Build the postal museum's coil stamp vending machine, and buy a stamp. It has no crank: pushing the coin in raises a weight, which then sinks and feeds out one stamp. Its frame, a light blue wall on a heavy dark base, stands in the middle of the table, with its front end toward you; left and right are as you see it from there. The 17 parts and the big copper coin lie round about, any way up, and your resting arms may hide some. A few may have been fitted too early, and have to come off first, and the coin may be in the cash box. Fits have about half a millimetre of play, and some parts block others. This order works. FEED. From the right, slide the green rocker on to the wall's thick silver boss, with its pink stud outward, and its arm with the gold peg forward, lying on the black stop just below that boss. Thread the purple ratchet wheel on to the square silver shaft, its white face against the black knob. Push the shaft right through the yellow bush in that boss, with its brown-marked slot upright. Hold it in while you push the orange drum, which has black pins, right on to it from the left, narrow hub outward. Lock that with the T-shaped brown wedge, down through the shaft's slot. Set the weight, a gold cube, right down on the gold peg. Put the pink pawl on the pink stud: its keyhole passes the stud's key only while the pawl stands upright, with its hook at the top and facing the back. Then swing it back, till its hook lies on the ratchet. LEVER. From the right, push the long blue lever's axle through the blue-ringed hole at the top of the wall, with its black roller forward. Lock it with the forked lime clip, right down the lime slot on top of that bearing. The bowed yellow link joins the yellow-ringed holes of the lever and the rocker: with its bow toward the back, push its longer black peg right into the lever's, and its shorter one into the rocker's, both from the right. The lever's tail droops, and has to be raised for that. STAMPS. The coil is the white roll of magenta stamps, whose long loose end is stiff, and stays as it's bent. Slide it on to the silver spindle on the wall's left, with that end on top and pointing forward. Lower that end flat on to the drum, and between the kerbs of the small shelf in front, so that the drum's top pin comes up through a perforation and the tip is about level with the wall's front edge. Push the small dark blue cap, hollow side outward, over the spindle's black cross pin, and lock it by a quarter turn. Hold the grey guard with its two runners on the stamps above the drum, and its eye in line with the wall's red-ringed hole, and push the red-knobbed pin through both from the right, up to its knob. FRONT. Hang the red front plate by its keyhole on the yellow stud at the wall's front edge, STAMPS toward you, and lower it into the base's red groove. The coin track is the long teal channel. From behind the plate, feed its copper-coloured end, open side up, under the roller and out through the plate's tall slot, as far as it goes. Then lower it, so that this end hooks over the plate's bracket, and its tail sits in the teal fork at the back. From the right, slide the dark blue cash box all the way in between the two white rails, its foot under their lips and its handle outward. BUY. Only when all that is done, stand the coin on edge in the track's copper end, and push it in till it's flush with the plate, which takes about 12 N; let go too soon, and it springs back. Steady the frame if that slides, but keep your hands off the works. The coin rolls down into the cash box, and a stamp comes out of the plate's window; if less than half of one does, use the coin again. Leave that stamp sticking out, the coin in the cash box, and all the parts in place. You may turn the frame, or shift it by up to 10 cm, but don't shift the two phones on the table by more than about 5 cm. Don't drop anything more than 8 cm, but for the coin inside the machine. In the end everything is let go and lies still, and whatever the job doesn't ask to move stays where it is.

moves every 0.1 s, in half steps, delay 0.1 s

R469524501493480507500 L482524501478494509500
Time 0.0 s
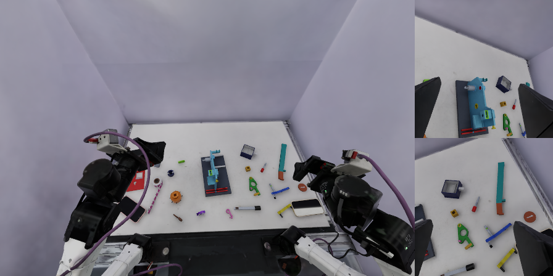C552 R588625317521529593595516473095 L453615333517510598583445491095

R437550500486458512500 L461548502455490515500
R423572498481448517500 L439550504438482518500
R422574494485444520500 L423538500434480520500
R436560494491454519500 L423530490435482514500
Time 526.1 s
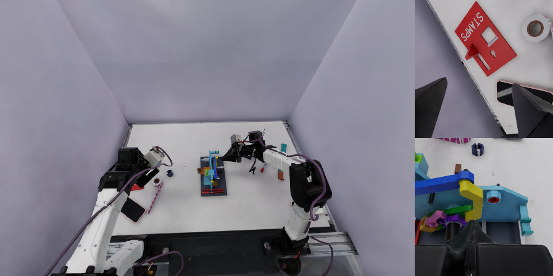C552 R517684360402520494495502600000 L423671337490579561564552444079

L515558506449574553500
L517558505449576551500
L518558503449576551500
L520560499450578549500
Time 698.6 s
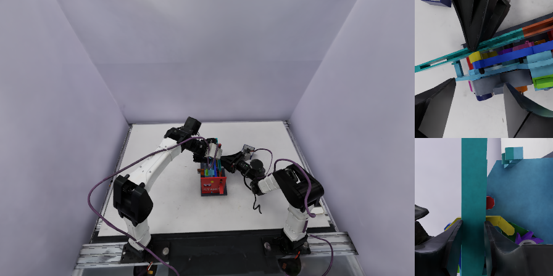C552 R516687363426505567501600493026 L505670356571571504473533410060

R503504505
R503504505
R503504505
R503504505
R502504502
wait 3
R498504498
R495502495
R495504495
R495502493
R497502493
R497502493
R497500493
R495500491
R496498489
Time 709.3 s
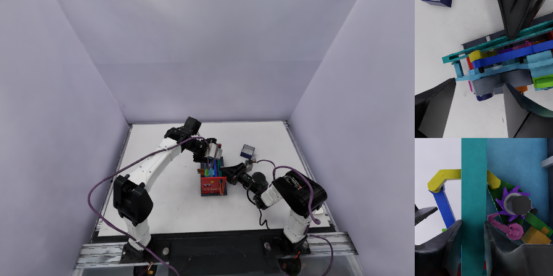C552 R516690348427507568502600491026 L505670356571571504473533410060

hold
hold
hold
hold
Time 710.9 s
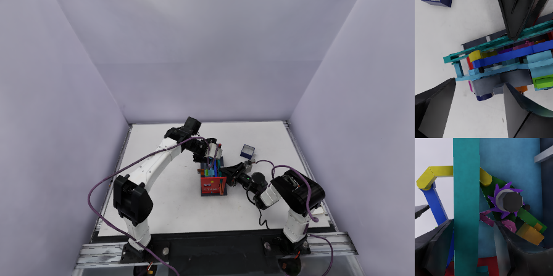C552 R516693348426509566503599489049 L505670356571571504473533410060

R515480482503498505500
R538484464
R553484450502498502500
R544488463
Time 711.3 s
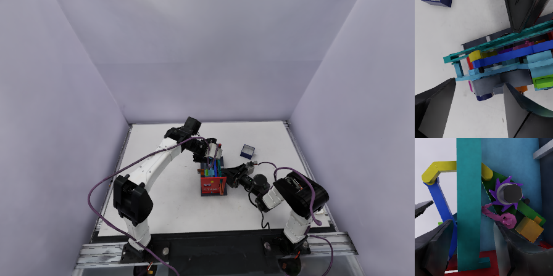C552 R520692345427510568503599489049 L505670356571571504473533410060

R524486477
R499486492506494503500
R497492493504494503500
R497494495504494503500
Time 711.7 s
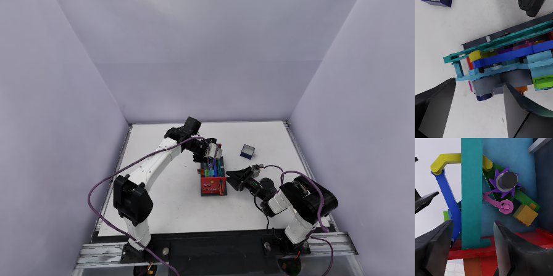C552 R524691342428509569502599489049 L505670356571571504473533410060

R497494495504494503500
R499498496
hold
R500506500
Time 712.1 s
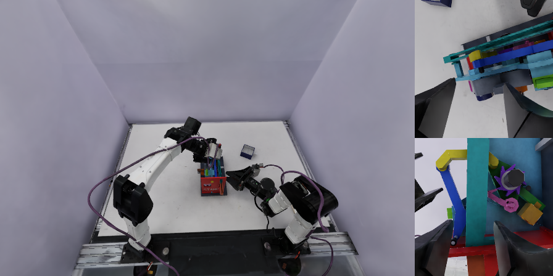C552 R524689341426507567501600491049 L505670356571571504473533410060

R500508500
R500506500
hold
hold
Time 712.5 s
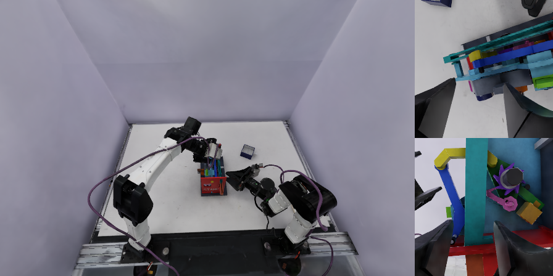C552 R524690341426507567501600491049 L505670356571571504473533410060

R512518498500500488500
R524534492500500478500
R529556509505498456500
R529570523512492437500
R529570545520486424495
R530566564526480415495
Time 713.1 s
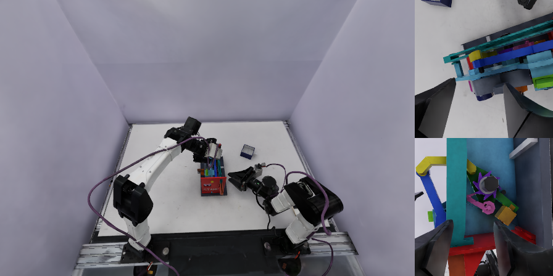C552 R528696343429518568518598493048 L505670356571571504473533410060

R541556563528472411494
R548550554526466411500
R560540540524458411495
R566532529522454412500
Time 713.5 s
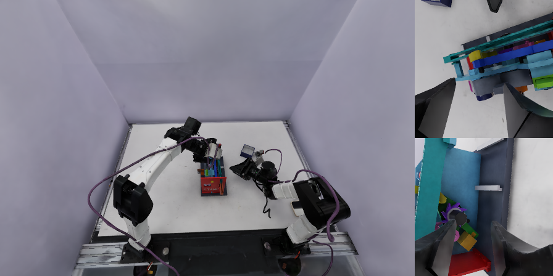C552 R535701357433534566552585509042 L505670356571571504473533410060

R574520520522446416495
R579510513521440418500
R590502508521432422500
R595502503520426424500
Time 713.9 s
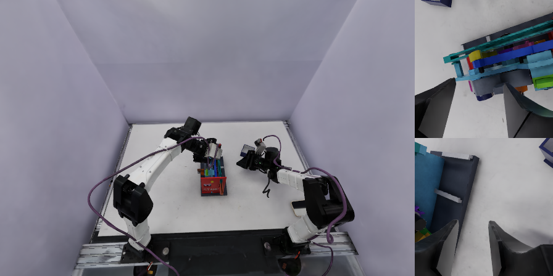C552 R546701366438550560576557531037 L505670356571571504473533410060

R603508502519416430500
R607520501519410434500
R612528506517406444500
R614528512520404453500
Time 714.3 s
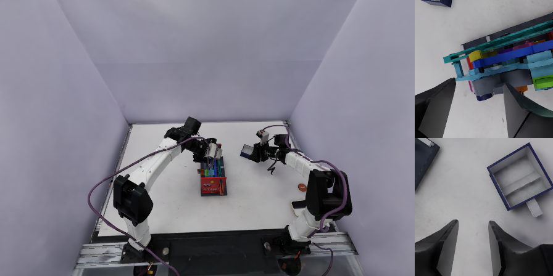C552 R564699375441564550576523561037 L505670356571571504473533410060

R596524517520416467500
R578522521520428477500
R520528503510448489500
R474532496502462498500
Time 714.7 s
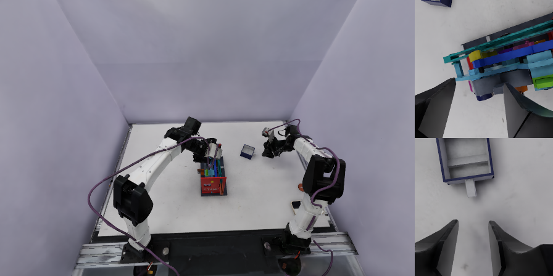C552 R582704384441571538555500584037 L505670356571571504473533410060

R458522485497474504500
R458508485495482505500
R466496486497486506500
R472490485497488506500
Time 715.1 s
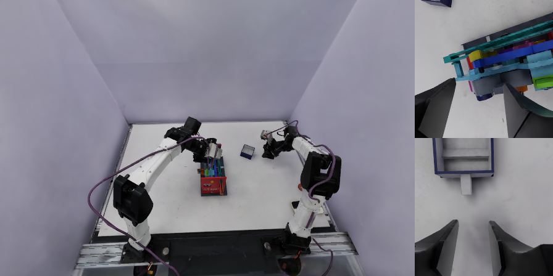C552 R582709384440572534547498588037 L505670356571571504473533410060

R472490485497490508500
R472490485495490507500
R476490488495492507500
R482492489495494505500
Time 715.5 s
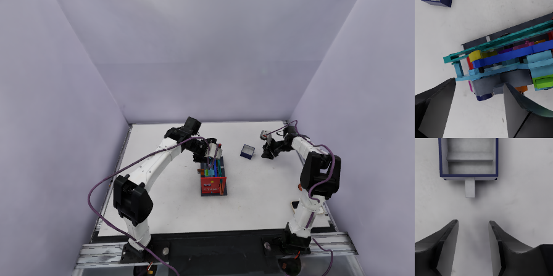C552 R581708384438571532545499589037 L505670356571571504473533410060

R491498492
R497504493
R500504498
R502504500
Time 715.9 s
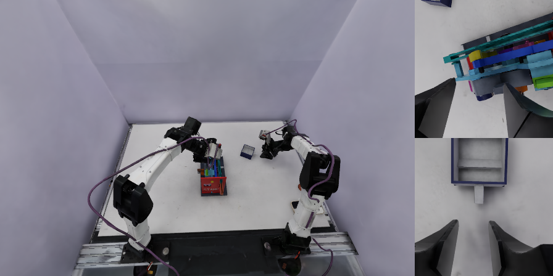C552 R578707383435571529543501590037 L505670356571571504473533410060

R504502503
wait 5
R492514513502502498500
R482524521504502499500
R477530527
R474530522
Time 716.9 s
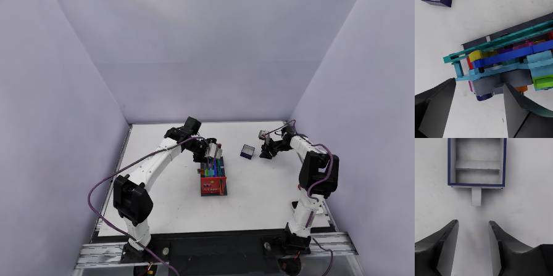C552 R578709384435570530542500591037 L505670356571571504473533410060

R479528517
R484524514
R488522512
R489522508
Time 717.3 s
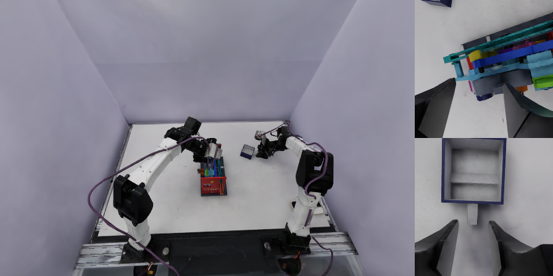C552 R574712387435569530541499591037 L505670356571571504473533410060

R489524504
R489524502497504495500
R488526500497504495500
R492526497495504495500
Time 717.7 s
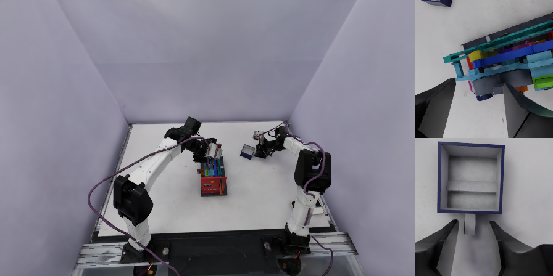C552 R572713388434569531541499591037 L505670356571571504473533410060

R497522495495504495500
R501518494495506495500
R503516494495506495500
R503514494497506495500
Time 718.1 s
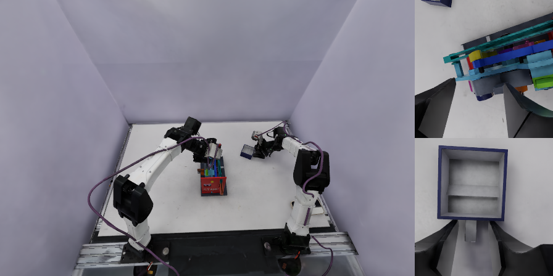C552 R571714388434569530541499591037 L505670356571571504473533410060

R503514494497504495500
R503514492496504497500
R501510494
R501504496
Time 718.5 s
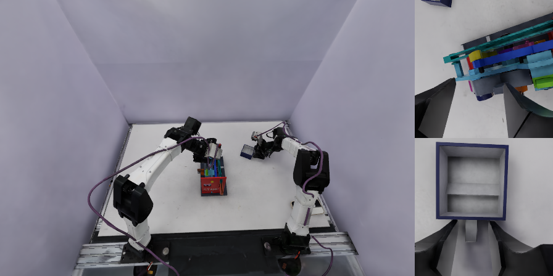C552 R571716388436570530542500591037 L505670356571571504473533410060

hold
hold
hold
hold
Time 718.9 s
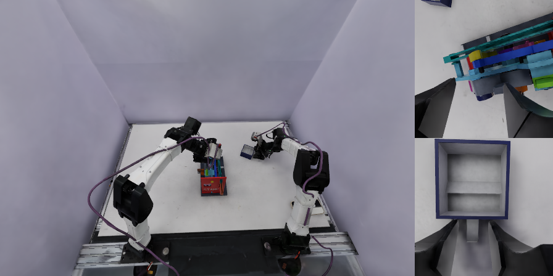C552 R571717388436571530543500590037 L505670356571571504473533410060

R500498500500500500463
R500498500500500500463
R500498500500500500477
R500496500500500500490
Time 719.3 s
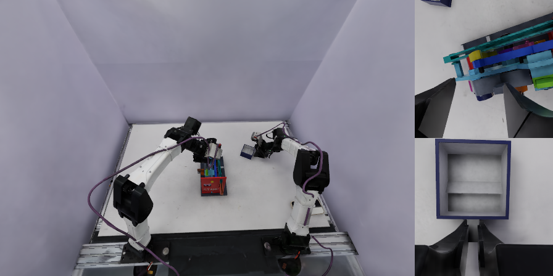C552 R571717388436571530543500590011 L505670356571571504473533410060

R500498500500500500490
R500498500500500500490
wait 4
R499480492496500499490 L468486507498480502500
R498460486492500501490 L439474515495460503500
R489438482496494499490 L396454516496438501500
R479418482502486500490 L360434514496420499500
R446422471508468499490 L339416507501408494500
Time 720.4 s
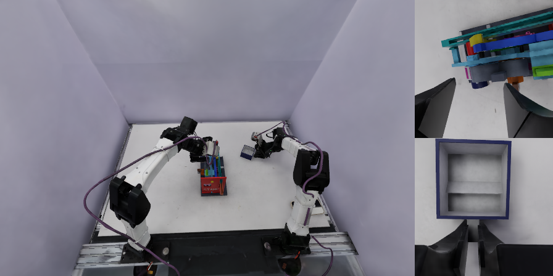C552 R571715385436572527543505590012 L497669357568572512486529405060

R417432460514452500490 L336410500504402490500
R393458448514446502490 L338424486502400488500
R382478443511446506490 L341436481501398484500
R394492451509460508490 L347446471501396480500
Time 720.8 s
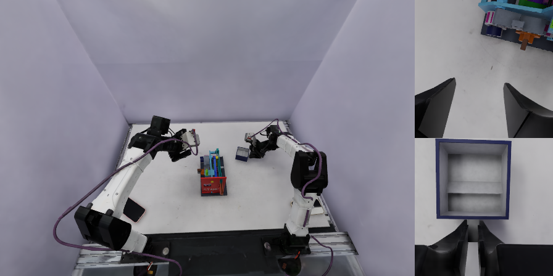C552 R559710380434573516525502597012 L473656356558570542529531409060

R414502458505472509490 L350452464506396477500
R449494478505484509490 L357454455510396473500
R474482498509492509490 L362456450513398470500
R488476510511496510490 L369458445518398466500
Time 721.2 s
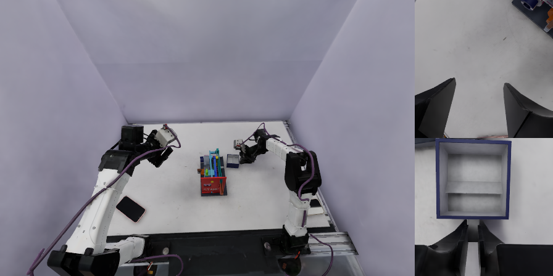C552 R546713372432573504511504599012 L451649348538564566570527434060

R492476509509498509490 L375464444522400465500
R495476507509498509490 L384472439524402463500
R495476505507498509490 L391474436528404462500
R495478505507498507490 L402476440532412465500
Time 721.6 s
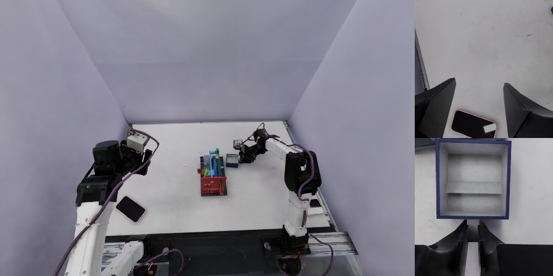C552 R546713373431572505510503599012 L433645337511555583595518475060

R495480505505498505490 L412480441533420469500
R497488504 L430486454530436474500
L441490464526446480500
L460490483518464487500
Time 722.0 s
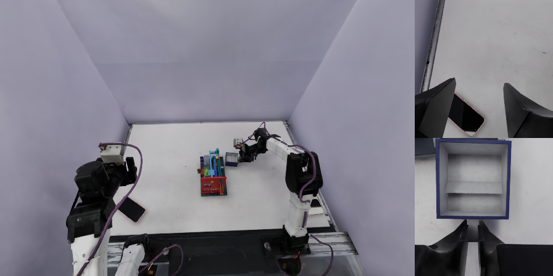C552 R544710373429570506509501600012 L422642326488543589599506511060

L474490498513476492500
L481494507509486495500
L482496509509488497500
L484496510508490499500
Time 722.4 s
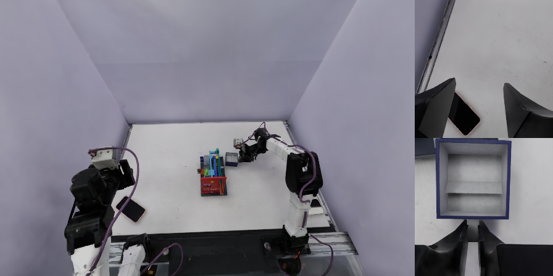C552 R544710373429570506509500600012 L419641323482540590598501520060

L486496510506490499500
L489494506506492501500
L491492505506494501500
L495496503
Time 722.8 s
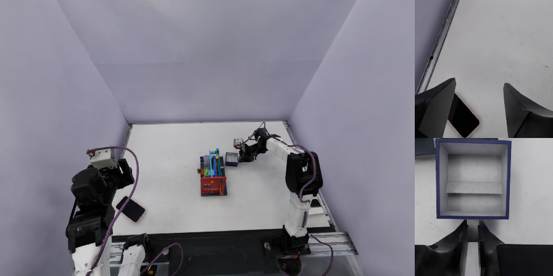C552 R544710373429570506509500600012 L418641324479539590597500523060

hold
hold
hold
hold
